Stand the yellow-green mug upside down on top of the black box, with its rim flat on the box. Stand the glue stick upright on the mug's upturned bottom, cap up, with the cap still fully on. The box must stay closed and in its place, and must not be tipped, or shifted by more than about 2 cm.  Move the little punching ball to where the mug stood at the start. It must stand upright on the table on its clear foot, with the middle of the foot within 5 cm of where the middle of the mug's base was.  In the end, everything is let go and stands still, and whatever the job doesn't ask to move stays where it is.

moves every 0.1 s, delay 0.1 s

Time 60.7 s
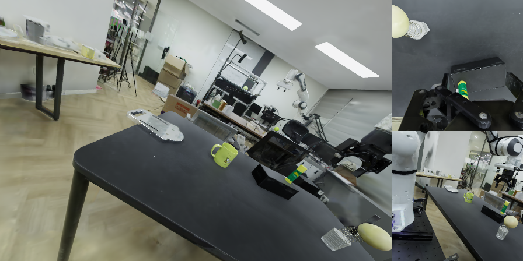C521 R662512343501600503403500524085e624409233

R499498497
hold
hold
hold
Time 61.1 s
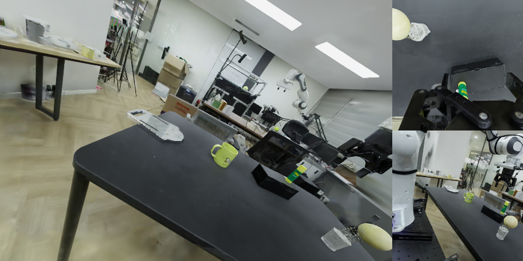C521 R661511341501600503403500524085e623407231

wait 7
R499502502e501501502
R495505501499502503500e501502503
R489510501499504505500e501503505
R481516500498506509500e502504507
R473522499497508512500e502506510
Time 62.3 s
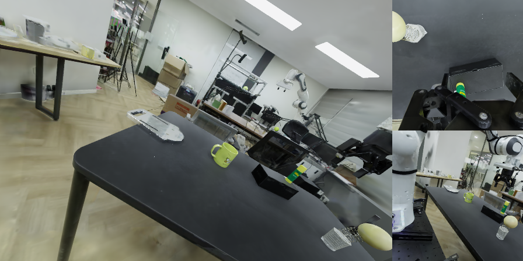C521 R659512342497600504403497526085e623408232

R465527497496510515500e502507511
R457530495495512517500e501508513
R450532494493515520500e501509514
R444532494492517522500e500510516
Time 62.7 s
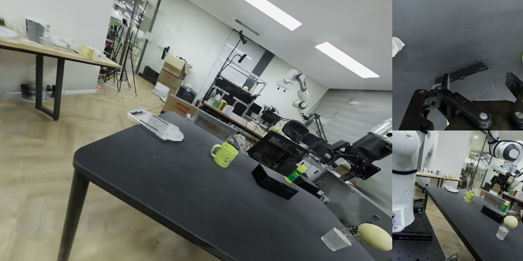C521 R650520342482598504408482535085e624410235

R440532494490519524500e500511517
R437531495489521526500e500513519
R436529496488522527500e499514520
R436527498487523528500e499515521
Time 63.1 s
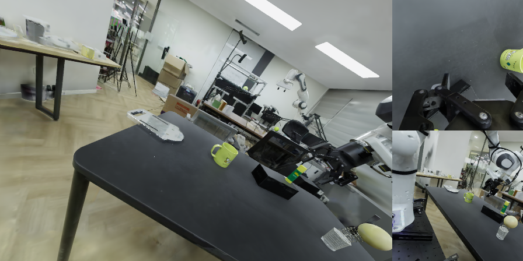C521 R632530342457590504424461552085e625413239

R437525500486524528500e498516521
R438522502485525529500e497517521
R440519505484526529500e496517521
R444517507484526529500e495518521
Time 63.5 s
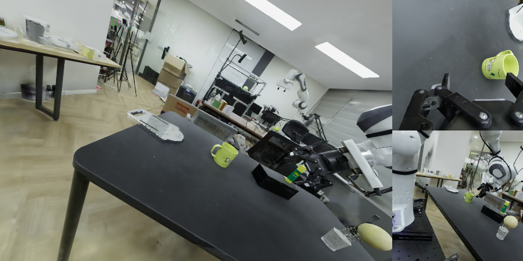C521 R613538344433574510454448572085e625418245

R448515510483527529500e495519521
R453514512483527529500e494519520
R460513514483527529500e494520520
R466513515484526528500e493520520
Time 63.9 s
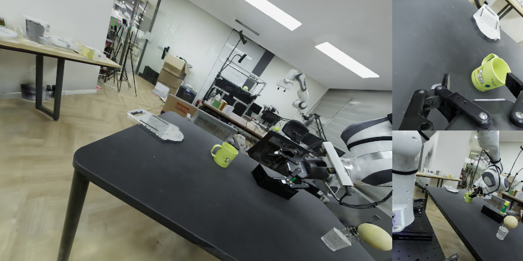C521 R599543348420556522488448585085e625423251

R473514516484526527500e493520519
R479514517485525526500e492520518
R484514517486525525500e491519517
R490515517487524523500e491518516
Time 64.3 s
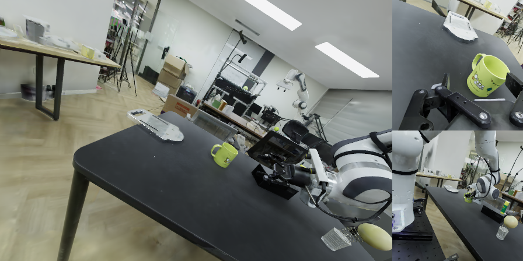C521 R591548355417535544531463588085e624429257

R494516515487522522500e491517514
R498515513488521520500e491516513
R501515512490519519500e491515512
R503514510491518517500e490514510
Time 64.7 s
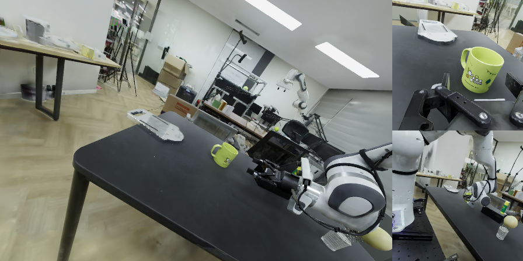C521 R590554360425524562558480579085e623435261

R504513508492515515500e490512509
R504511505493513513500e491510508
R503508504495510512500e491508506
R501505502496507510500e492506505
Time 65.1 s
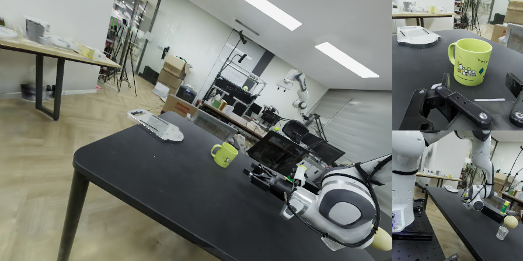C521 R593559363435520573574492567085e622439263

R499502501497504508500e492504503
R497499500497502506500e493501502
R495496499498500505500
R494495499498499504500
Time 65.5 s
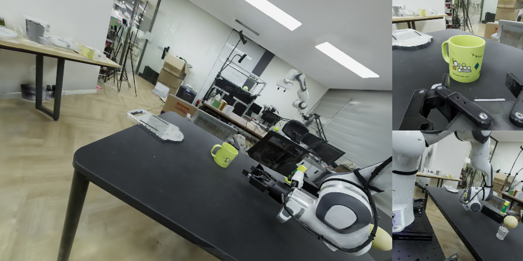C521 R595562364439519577578496562085e622440264

R493495499499499504500
R493495498499499504500
R494496498499499503500
R496497498
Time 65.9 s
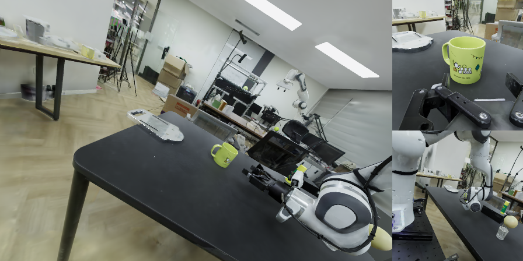C521 R594561364439518577578499563085e621440265

R499498499
R500498499
R501498499
R501498499
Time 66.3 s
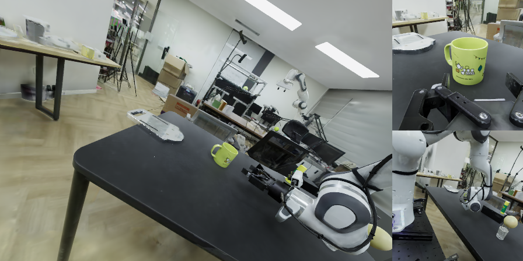C521 R593561363438518576578500563085e620440265

R501498500
R500498500
R500498500
hold
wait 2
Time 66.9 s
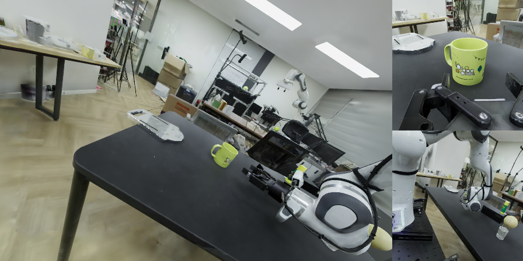C521 R593560363438518576578500563085e620440265

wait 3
R493504508
R486508517
R477511526
R471517534
R470520537
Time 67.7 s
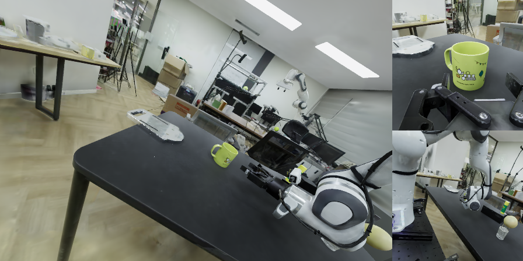C521 R590559366438516577578500563085e619441265

R473522536
R480520530
R486519527
R489517524
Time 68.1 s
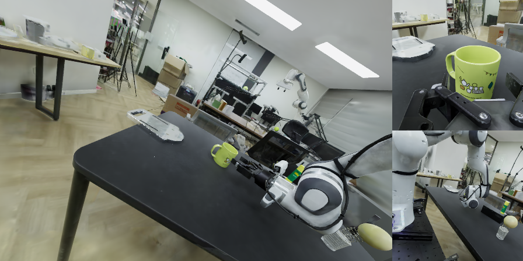C521 R582561374438516576577500563085e615445268

R491515522
R493514517
R493514515
R493514514
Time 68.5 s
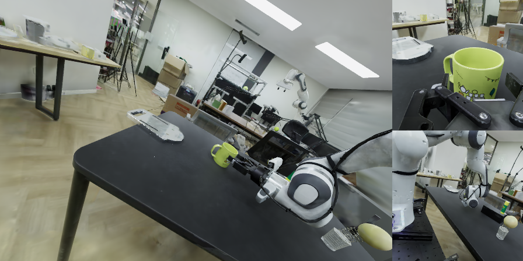C521 R580562378438516576577499563085e614447269

R493514515
R494514513
R493514513
R493514513
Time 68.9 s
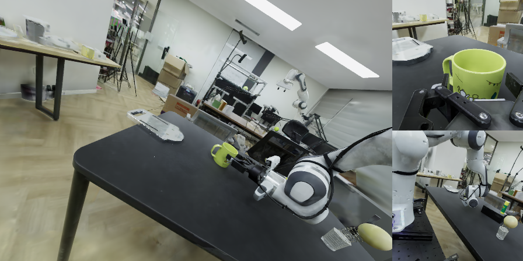C521 R578562380438516576577499563085e613449269

R494514512
R496513510
R497513508
R498513507
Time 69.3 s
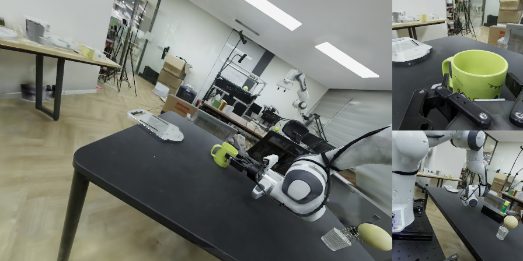C521 R577562381438516576577499563085e612450270

R498513507
R498513507
R498511506
R498508504
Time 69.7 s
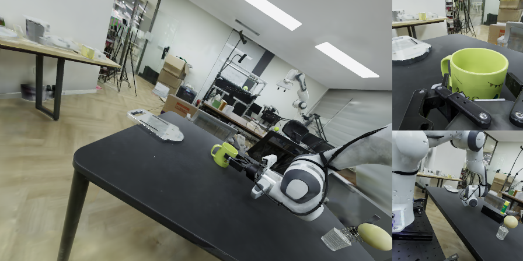C521 R577564382438517577578500563085e612451270

R499504503
hold
hold
R501498499
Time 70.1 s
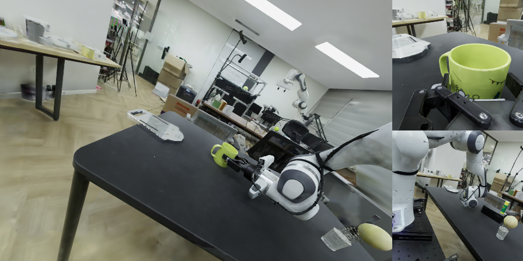C521 R577566383438518576578500563085e612453271

R500498498
R500499498
R500499498
R500499498
R500499498
R500499498
R500499498
R500499498500499500460
R500499499500499500460
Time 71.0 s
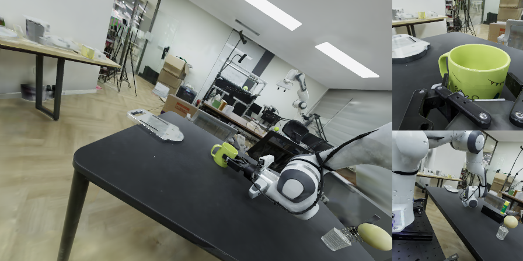C521 R577566383438518577578500563084e612453271

R500486498501499499460
R501473497502498497460
R505454495506498492460
R508437493510497488490
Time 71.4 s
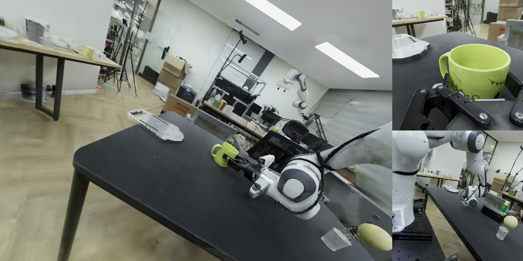C521 R577565383438518577578500563083e612452271

R513435490514496483490
R517440486516496480490
R518452483517496478490
R519462482517496477490
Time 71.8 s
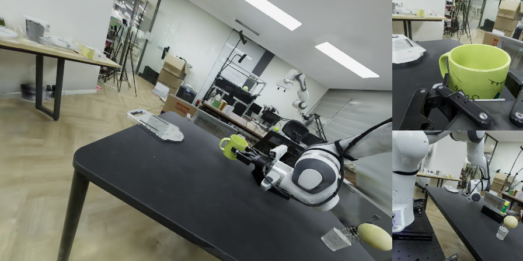C521 R581550383440518578576481563083e612440265

R519470483518496476490
R519472485518496476490
R518473487518496476490
R518473488519496477490
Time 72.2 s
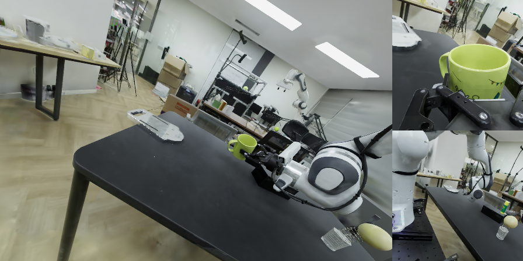C521 R588544379443521579566455560083e611433261

R518473489519496477490
R518473490519496477490
R519473491519496477490
R519474491520496477490
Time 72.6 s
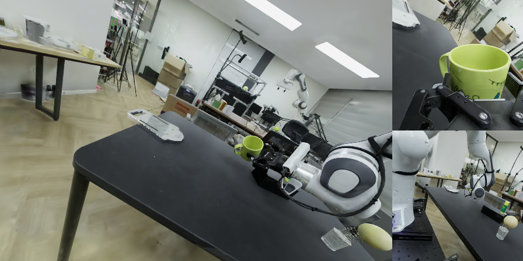C521 R595541376445523581551433554083e611429258

R519474492520496477490
R518475492520496477490
R518476493520496477490
R518476493520497477490
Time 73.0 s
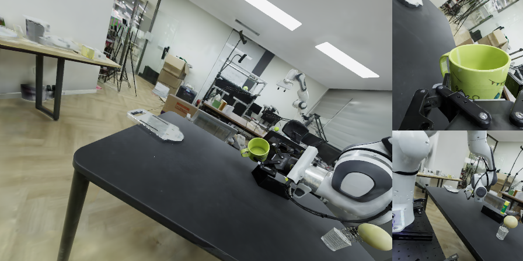C521 R600539374448524582534418546083e611426256

R519476494520497477490
R519476494519497477490
R519477495519497476490
R519477495519497476490
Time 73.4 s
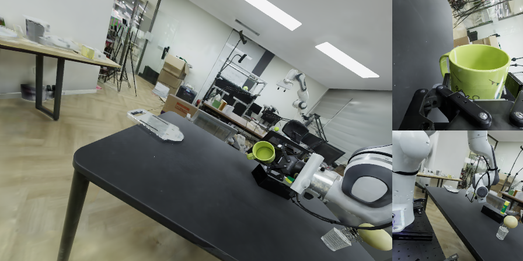C521 R608538371451525584509406533083e611424254

R519478496519497476490
R519478496519496476490
R519479496519496475490
R519479496519496475490
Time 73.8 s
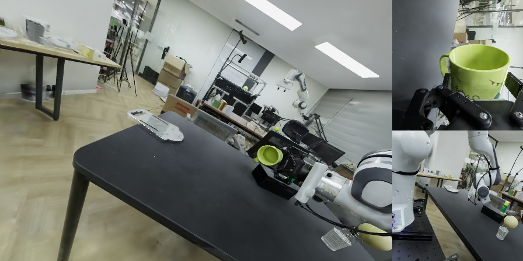C521 R613537369454526585488403523083e611423253

R519480496518497475490
R519480497518497475490
R519481497518496474490
R519481498518496474490
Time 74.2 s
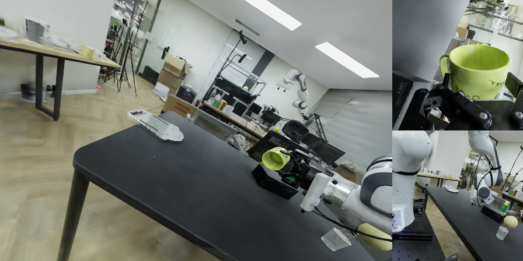C521 R621537367458526587461408509083e611422252

R520481498518496474490
R520482498517496474490
R520482498517496473490
R520483499517496473490
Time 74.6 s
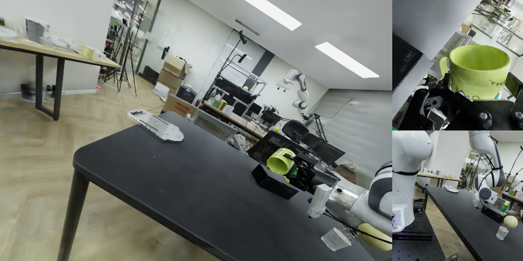C521 R626537365461527588442419499083e612422252

R520483499516496473490
R520484499516496473490
R520484500516496473490
R520485500516495472490
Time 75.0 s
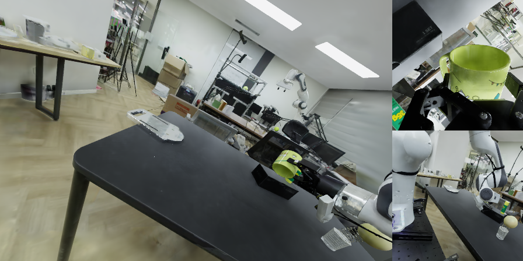C521 R634537363466528590421439489083e612422252

R520486500515495472490
R521487501515495472490
R520487501514495473490
R518488502513496475490
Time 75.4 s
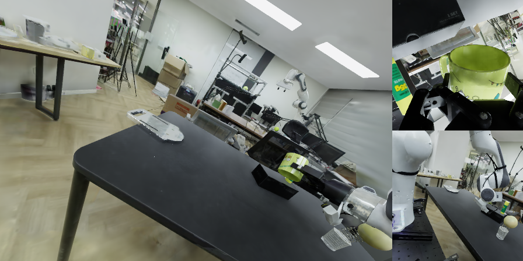C521 R640537361470528591409462481083e612421252

R514488503512496479490
R511488505511496482490
R510488505510496484490
R510488505510497484490
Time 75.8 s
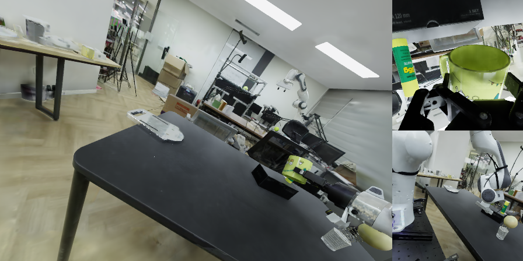C521 R644537359472528592405479478083e611422252

R507488506509497488490
R507488506509497488490
R507488506509497488490
R506487507508497490490
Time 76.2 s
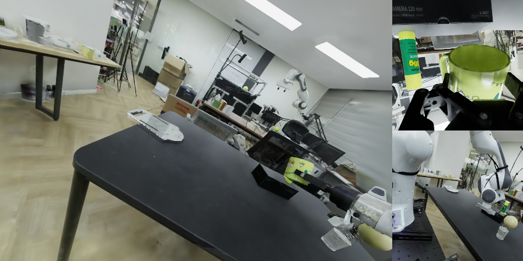C521 R647537359474529592404490476083e611422252

R504487507508498493490e494503503
R502486508507498495490e494503503
R500487508507498495490
R500487508507498496490
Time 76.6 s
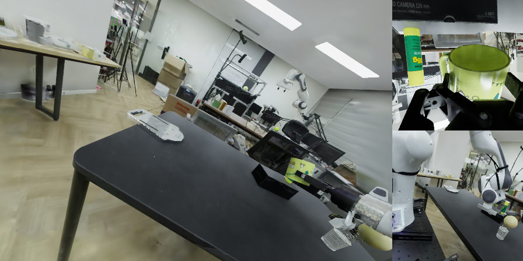C521 R648537358475529592403495475083e610423253

R500487507507498496490
R501489506505498497490
R502493504503499498490
R501496503
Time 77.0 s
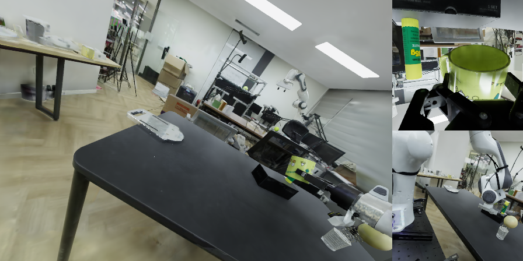C521 R648535360474525593404499473083e610423253

R500499503
R499500502
hold
hold
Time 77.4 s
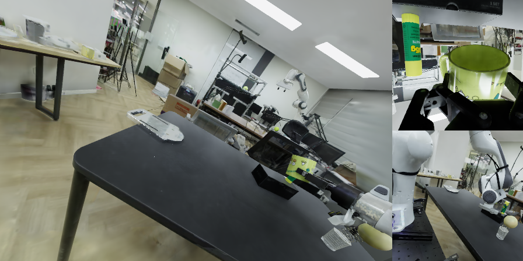C521 R648534360474524593404500473083e610423253

hold
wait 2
R499506510504500501490
R496510520508500502490
R493517531512500503490
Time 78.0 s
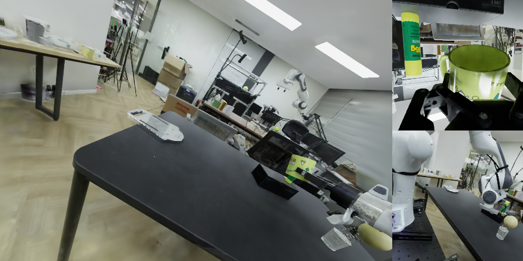C521 R648534361474522594404500473083e609424254

R491524537514499504490
R492529537514499504490
R495529534513499504490e507552532
R498524527510499503490e507544525
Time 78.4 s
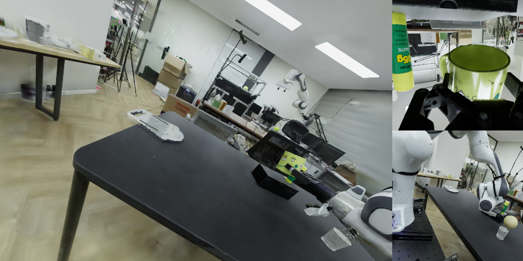C521 R645538371473509596404500473083e609434262

R499520522508499502490
R499516518507500502490
R499512515506500502490
R500508510505500502490
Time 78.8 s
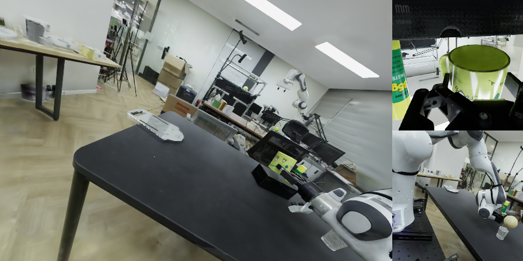C521 R644545377473501596404501473083e610445268

R501508507504500502490
R501508505503500502490
R501509504503500501490e516509503
R501508503e516506502
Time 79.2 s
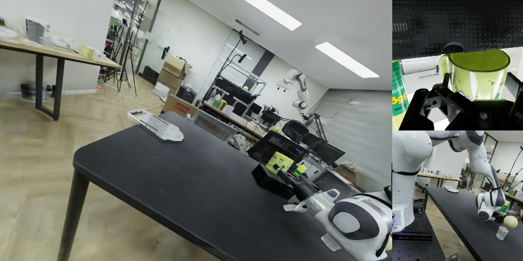C521 R643547379473498596404500473083e610449270

R501508502
R500508502502500502490
R499506501
R498504501
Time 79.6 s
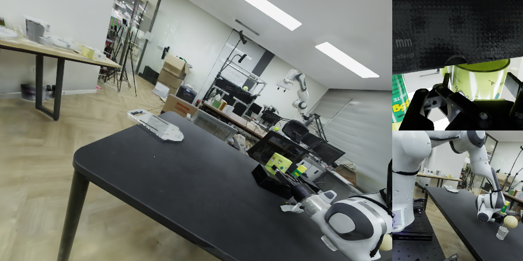C521 R644549380473497596404501473083e613451270

R498502500
R499502500
R499502499
R500502499
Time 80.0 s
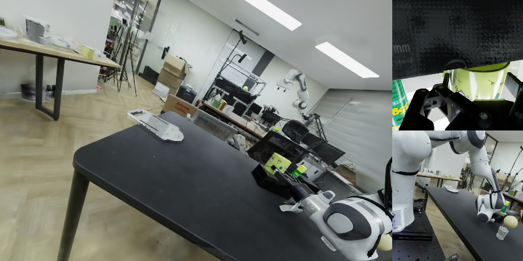C521 R643550380473496596404500473083e613452271

R500502499
hold
hold
R499501499
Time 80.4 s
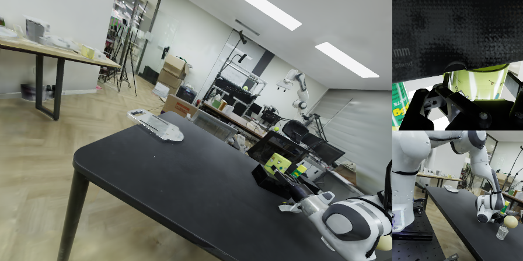C521 R644550380474495596404499474083e615453271

R498501499
R498501499
R498501499
R498501498499499499514
R497501497498499499500
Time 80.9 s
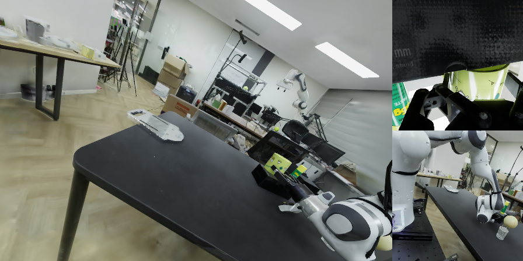C521 R644550380474494596404499474083e615453271

R497501495497499499500
R497500494496500499500
R499499492496500499500
R500499490495500499500
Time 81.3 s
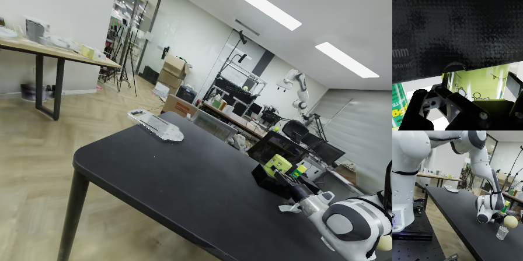C521 R643550380472495596404500472085e615452271

R501499488495501499500
R501498486494501499500
R502498485494501499500
R502498484494501499500
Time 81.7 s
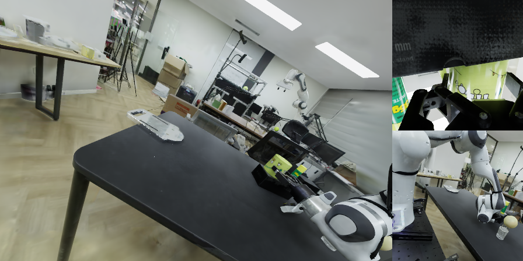C521 R643549379472496596404500472085e615451270

R503497482494502499500
R503497481494502499500
R502490479493502499500
R502482478492501498500
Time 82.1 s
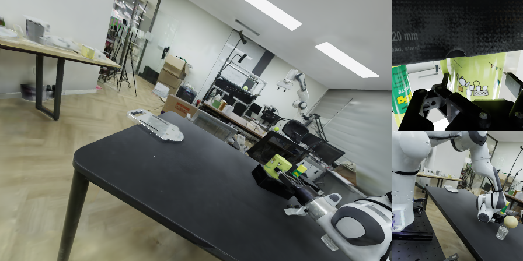C521 R645548376472498596404500472085e615448269

R502470479486501496500
R502460481481501495500
R500453484475502495500
R498448486473502495500
